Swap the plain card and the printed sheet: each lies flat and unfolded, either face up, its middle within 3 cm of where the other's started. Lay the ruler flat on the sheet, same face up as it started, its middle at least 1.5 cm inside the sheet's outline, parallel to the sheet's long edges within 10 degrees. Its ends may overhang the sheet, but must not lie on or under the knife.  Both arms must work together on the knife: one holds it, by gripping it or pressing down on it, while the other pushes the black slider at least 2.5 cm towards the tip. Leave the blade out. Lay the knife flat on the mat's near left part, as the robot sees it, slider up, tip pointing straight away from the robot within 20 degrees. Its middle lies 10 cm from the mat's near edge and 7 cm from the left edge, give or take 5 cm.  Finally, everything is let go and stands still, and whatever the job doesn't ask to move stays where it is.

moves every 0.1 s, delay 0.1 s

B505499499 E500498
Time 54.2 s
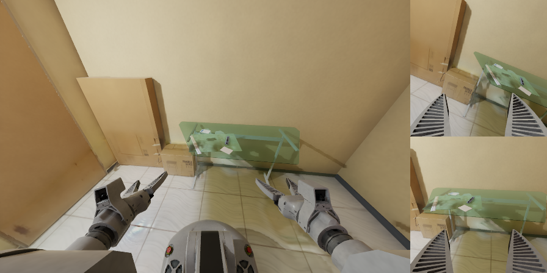C530 R568603336500536593600500500119e546562174 L440601339502532595594468509119e451563174 E500530

B510499500
B515498500
B519498500
B521498500
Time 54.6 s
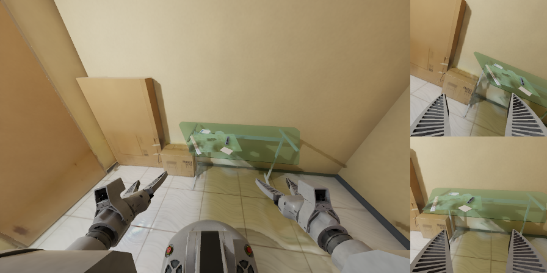C530 R568603337500536593600500500119e546562174 L440601339502532595594468509119e451563174 E500530

B521497500
B522497500
B522497500
B522497500
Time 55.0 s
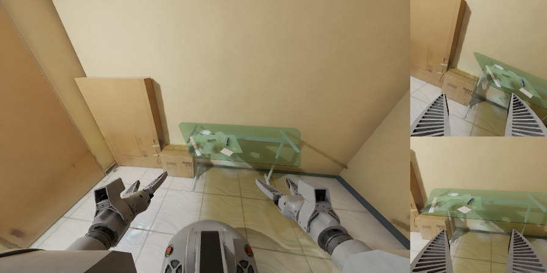C531 R574607335500536593600500500119e552566172 L446605337501532595594468510119e457567172 E500530

B522496500
B522496500
B522496500
B522496500
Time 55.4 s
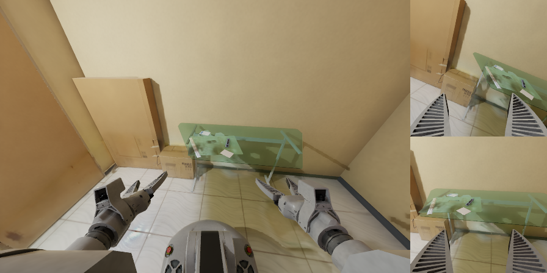C531 R571606335500536593600500500119e550565172 L443604337501532595594468509119e455566172 E500530

B522497500
B522497500
B522497500
B522497500
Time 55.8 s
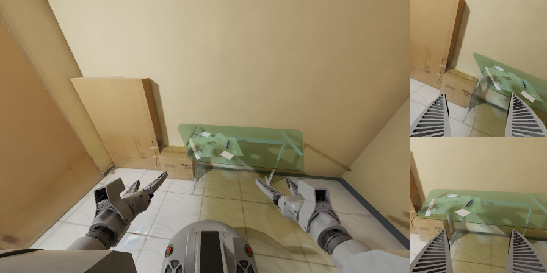C531 R572605336502536593600500498119e547564173 L444603340503532595595468508119e452565175 E500530

B522496500
B522496500
B521496500
B521496500
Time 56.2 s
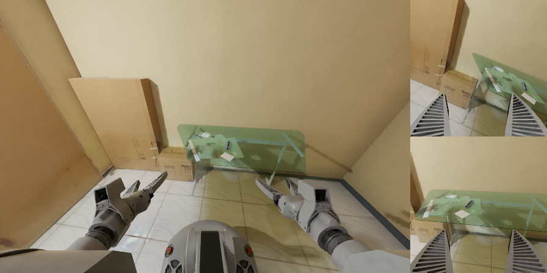C530 R573606338499536593600500501119e553565175 L445603338501532595594468510119e458566174 E500530

B522497500
B522497500
B522497500
B522497500
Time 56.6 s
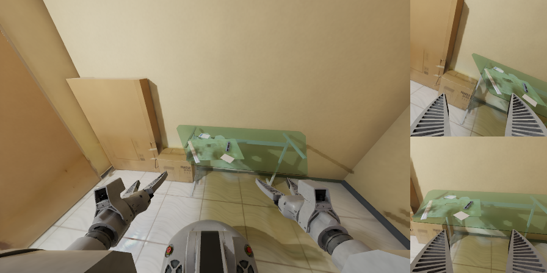C531 R573604337499536593600500501119e553563174 L445602337500532595594468511119e458564173 E500530

B522496500
B522496500
B522496500
B522497500
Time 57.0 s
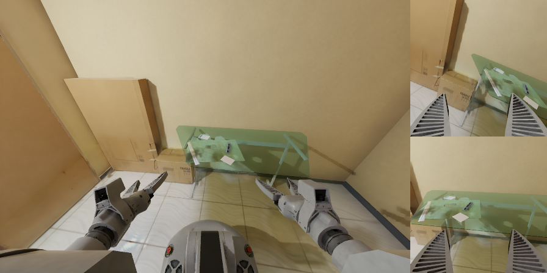C530 R573602338498536593600500502119e554561175 L445600338500532595594468511119e459562173 E500530

B522497500
B522497500
B522497500
B522496500
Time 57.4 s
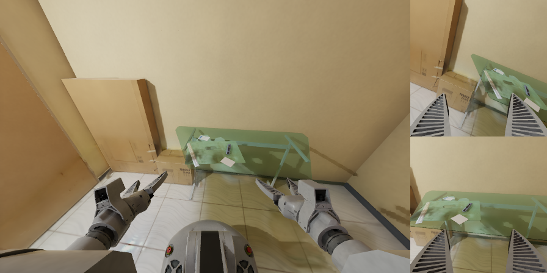C530 R570605337500536593600500500119e549564175 L443602339501532595594468509119e454565174 E500530

B522496500
B522496500
B522496500
B522497500
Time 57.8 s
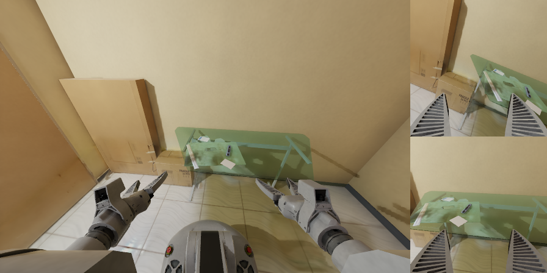C529 R572602341499536593600500501119e551561178 L444600342501532595594468510119e456562177 E500530

B522497500
B522497500
B521497500
B521496500
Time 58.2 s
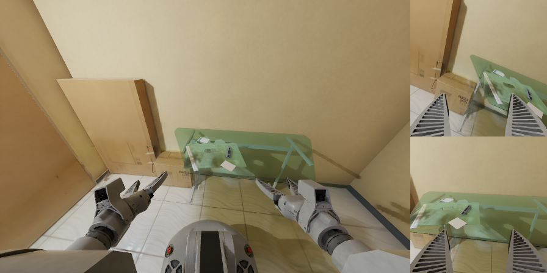C531 R574606338500536593600500500119e553565175 L447604340501532595594468509119e458566175 E500530

B521496500
B522496500
B522496500
B522497500
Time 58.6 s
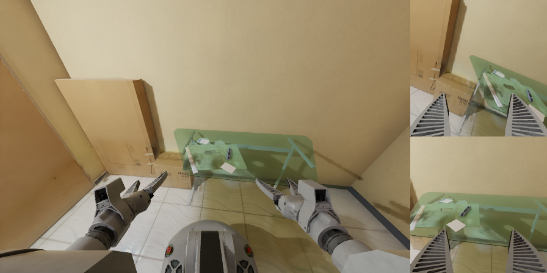C531 R569601339499536593600500501119e549560176 L442598340501532595594468510119e454561175 E500530

B522497500
B522497500
B522497500
B522497500
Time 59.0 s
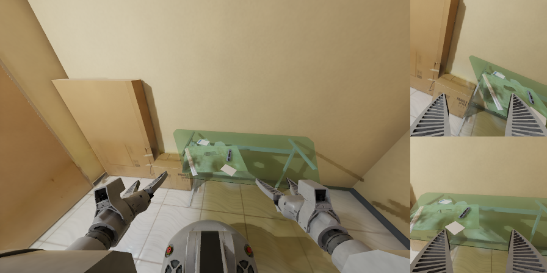C530 R568604337500536593600500500119e546563174 L440602339501532595594468509119e452564174 E500530

B522496500
B522496500
B522496500
B522496500
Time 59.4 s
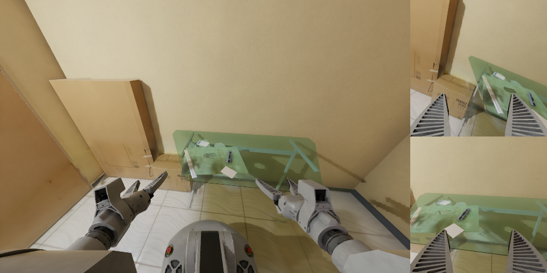C530 R571605337500536593600500500119e549564175 L443603339502532595594468509119e454565175 E500530

B522497500
B522497500
B522497500
B522497500
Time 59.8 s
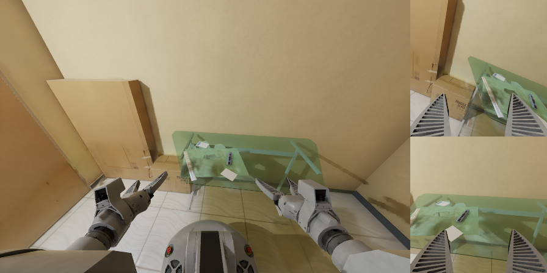C531 R573601335499536593600500501119e552560172 L445599337501532595594468510119e457561172 E500530

B522496500
B522496500
B522496500
B522496500
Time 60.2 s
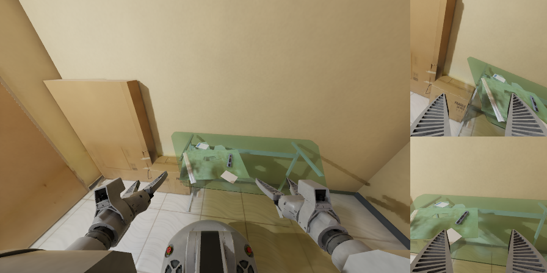C530 R574601333500536593600500500119e553560170 L446598334501532595594468509119e458561170 E500530

B522497500
B522497500
B522497500
B522497500
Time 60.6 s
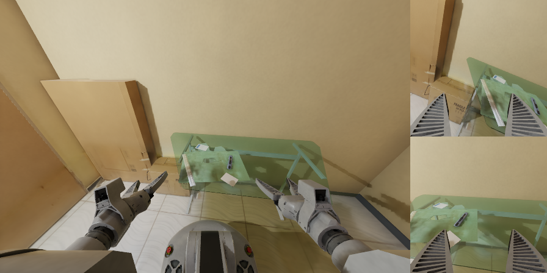C531 R567603337500536593600500500119e544562174 L439601339502532595594468509119e449563174 E500530

B522496500
B522496500
B522496500
B521497500
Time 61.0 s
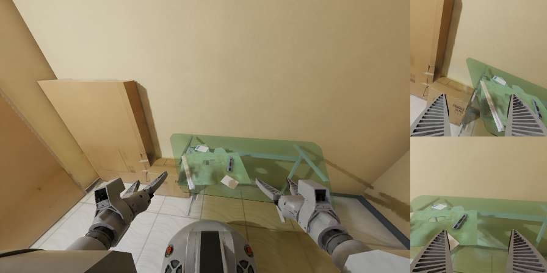C530 R570603338501536593600500499119e547562176 L443601341502532595594468509119e452563176 E500530

B521497500
B521497500
B522497500
B522496500
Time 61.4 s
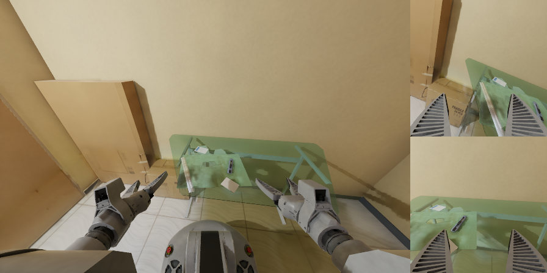C530 R572605336500536593600500499119e549564174 L444603339502532595594468509119e454565174 E500530

B522496500
B522496500
B522496500
B522497500
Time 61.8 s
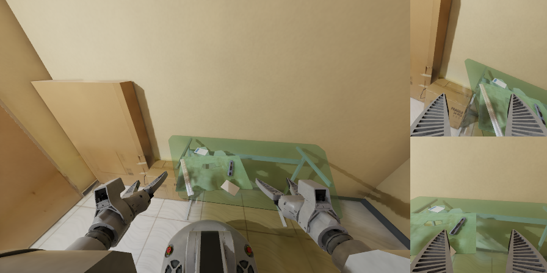C531 R573607338499536593600500501119e553566175 L445604338500532595594468510119e458567173 E500530

B522497500
B522497500
B522497500
B522496500
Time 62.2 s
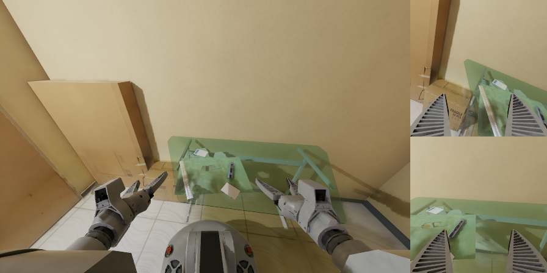C530 R569603337500536593600500500119e548562175 L441601339501532595594468510119e453563174 E500530

B522496500
B522496500
B522497500
B522497500
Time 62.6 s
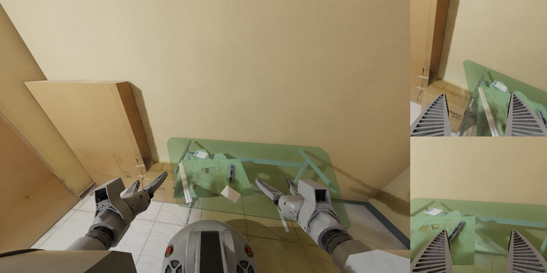C530 R571603337499536593600500501119e550562174 L443601338501532595594468510119e455563174 E500530

B522497500
B522497500
B522496500
B522496500
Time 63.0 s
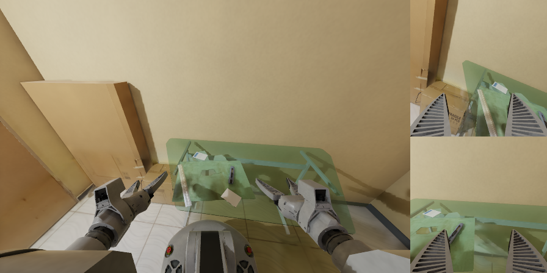C531 R572604334500536593600500500119e550563172 L444602337502532595594468509119e455564172 E500530

B522496500
B522496500
B522497500
B522497500
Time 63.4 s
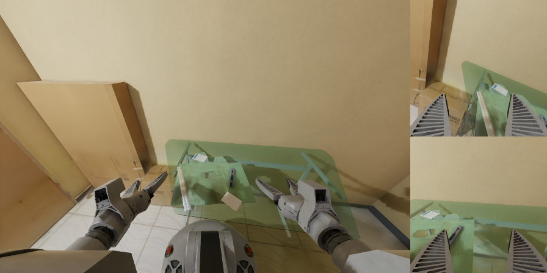C532 R569607335501536593600500499119e545566173 L441605339503532595594468508119e450567174 E500530

B522497500
B522497500
B522496500
B521496500
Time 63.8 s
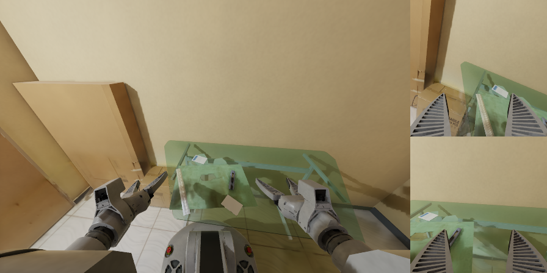C530 R573604338500536593600500500119e552563175 L445602340501532595594468509119e457565175 E500530

B521496500
B521497500
B522497500
B522497500
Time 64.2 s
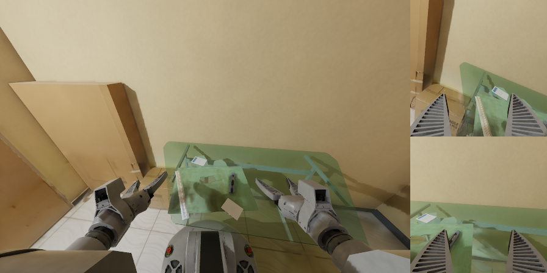C531 R569604332500536593600500500119e547563170 L441602334501532595594468509119e453564169 E500530

B522497500
B517497500
B512497500
B507498500
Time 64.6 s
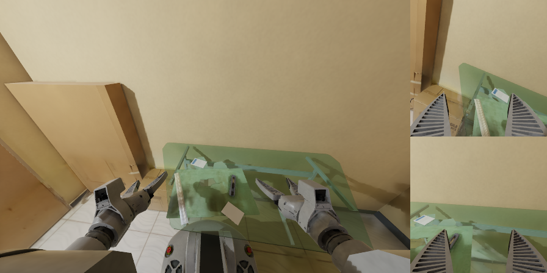C530 R571603336500536593600500500119e549562174 L443601339502532595594468509119e454563174 E500530

hold
hold
hold
hold
R494505500494494498460 L509506512495505502460
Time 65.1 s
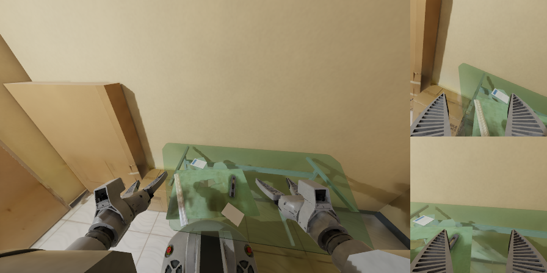C530 R571603336500536593600500500119e550564174 L443601338502532595594468509119e453566175 E500530

R488510499489488497460 L517511523490511505460
R485508500488486496471 L523507531489514506460e456581571
R484508501488486496500 L524504534490514506460e458581596
R484507502488485495500 L524504535490515507460
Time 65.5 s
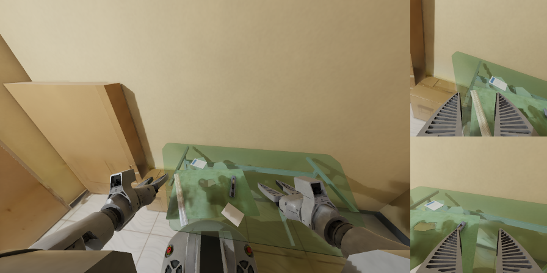C530 R567609334488551585599498515071e560574181 L449608345512546588597474501056e443584190 E500530

R485505503488485495500 L521503535490514507481
R491501504494491496500e550529551 L510506523491509507500e407499572
R501496506499497496500 L502505515492507506500e421490554
R496503501495495497500 L504509520490509508500e423487576
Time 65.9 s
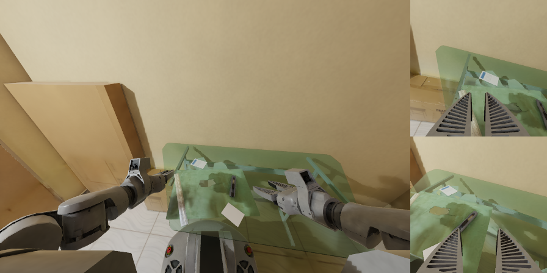C530 R562611335478562575595497531070e580590201 L458609353521553582597476491025e424595215 E500530

R492508500491490496500e577491549 L508511528487511510500e414470594
R497506502492492495500e582479546 L505508528490509509500e425463582
R496507500490491494500e583468553 L502510532490508510500e419433582
R494509500488489492500e580462563 L504509534491507510500
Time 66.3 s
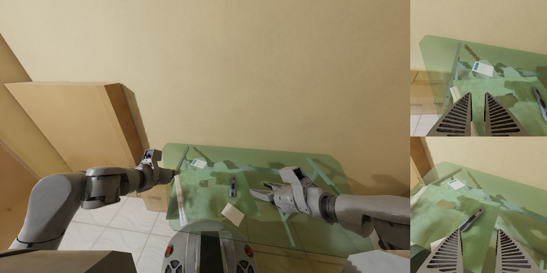C530 R557614334472568568592498539070e597588212 L465614359528565571596480481025e400586239 E500530

R495507501489490492500e570457560 L504506530493505509500
R495508502489490491500e563447558 L502501535495504508500e479438567
R494510502490490491500e551442552 L508501536494505507500
R493510501492491492500 L508496542495504507500
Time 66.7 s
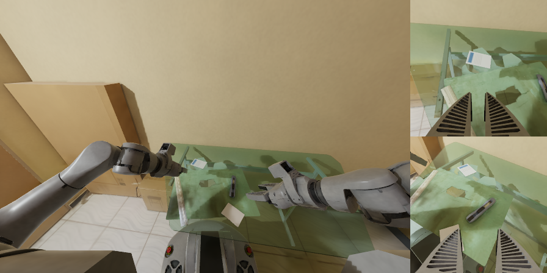C530 R553618332470580553586499551070e620573231 L472623366527578557595486473025e385562268 E500530

R490511499492492493500 L511492545497503507500e512454567
R489511499491493492500 L512491546498502507500
R490509501492493492500e513442556 L515488547498503506500
R491509503493493491500 L520491543497503505500
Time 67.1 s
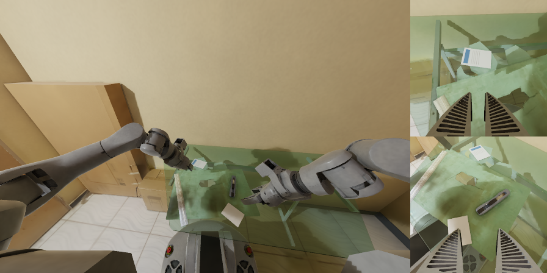C530 R547625328471589536580501560070e630554248 L478629377522586546595492469025e392547293 E500530

R490502511496494490500 L522497538495503505500
R482500513495492490500e475534578 L523500534495503506500e543476546
R472502510493489489500e473509593 L525502532495504506500
R467502509492486487500e472482603 L526501531495504505500
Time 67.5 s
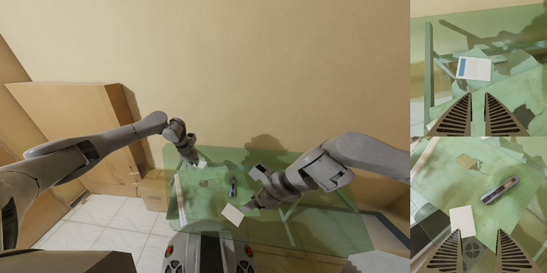C530 R546632326476594526579503561070e629554262 L485632390516591538594497466025e407540311 E500530

R470502508492485485500e470460606 L522503526495503505500
R479501508493486484500e471453598 L516502519496502504500e541473522
R487501508494487482500e469446593 L514501515497502503500e537471516
R496502509495488481500e469444584 L511494520499501502500
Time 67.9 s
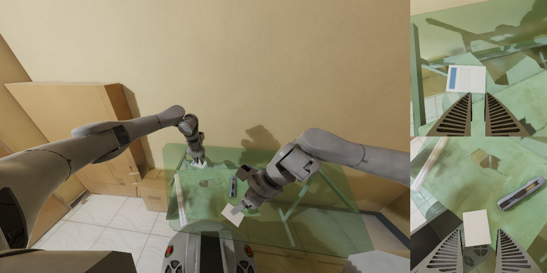C530 R535635324476596515575508566070e624555278 L492636397512595529593500462025e425533322 E500530

R503502512497490482500e470447572 L510496517499502502500
R507499517499492485500e474453556 L508501510498502503500
R504495520501495490500e480464538 L506501507498501502500e529484505
R496493516502498496500 L506499506e524484503
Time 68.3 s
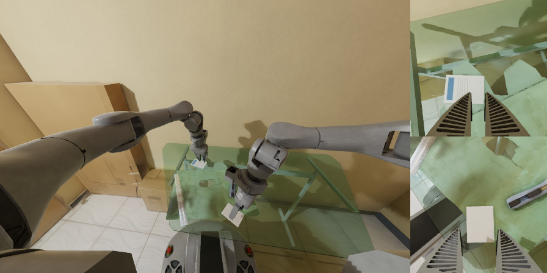C530 R534638323491599506568502573070e616543298 L496637402509596526592502461025e438527325 E500530

R494498505500499498500 L506494510500501501500
R497501501 L506495508
R498502501499499498500e493482511 L503499505
R498502500e492478512 L502500504499501502500
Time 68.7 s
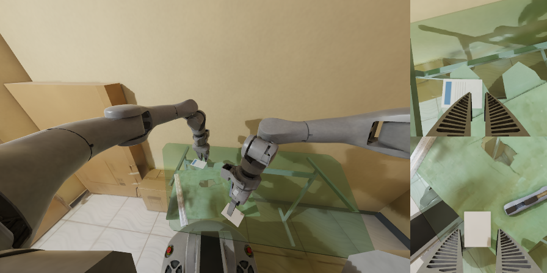C530 R532638324494600505567500575070e611539304 L498637404509596526592502460025e447522326 E500530

R496496508501499499500 L501500503e524492499
R498497506 L502498502
R501499502 L503495504
L502496502
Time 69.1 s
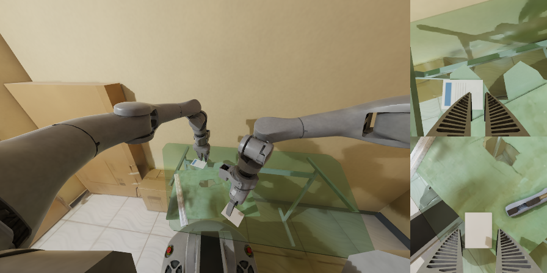C530 R531638326495600505566500575070e609534307 L498638405507597524591504459025e453521326 E500530

L501498501
L500498502
L500498502
L500498501
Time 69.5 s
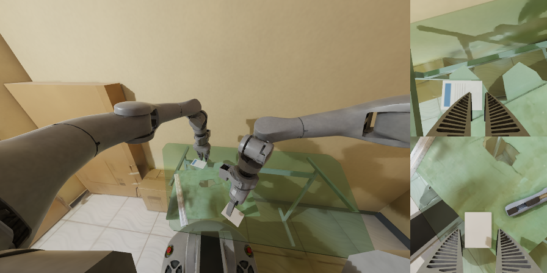C530 R531638326495600505566500575070e609534307 L498638405507597524591503459025e453521326 E500530

hold
hold
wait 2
R500506499 L501510498
R500511498 L501519496
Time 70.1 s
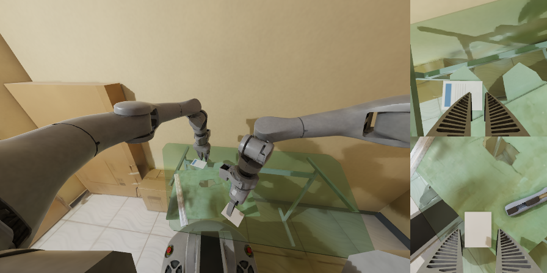C530 R532638325496600504566500575070e609534307 L499637405507597525591503459025e453521326 E500530

R500510498 L499518495
R499510498e499489503 L497515497
R499511499e498486504 L497515499
R497505507 L499514498
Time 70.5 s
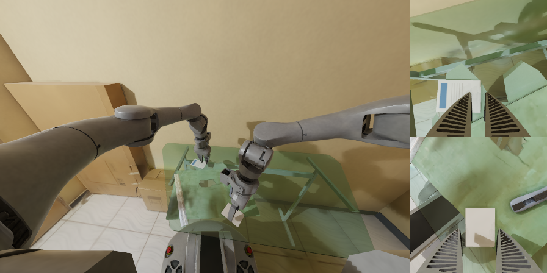C530 R533643323496600503566501575070e609534307 L499643404508597525591503460025e452523326 E500530

R497505504 L499511499
R498507501 L499508500
R498508500e497491504 L499507499
R498507500e496488505 L499505499
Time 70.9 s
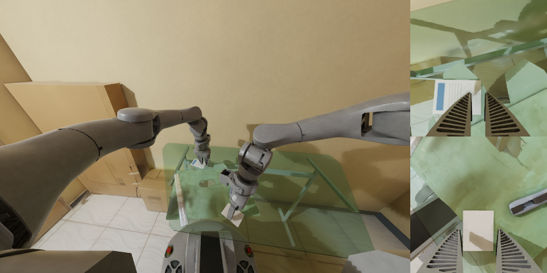C530 R533645323496600503566500575070e609532307 L499646404508597525591503460025e454525326 E500530

R496501507 L498504499
R497501506 L499504499
R498503503 L499506499e504498500
R498503502e497492503 L499505499e504497500
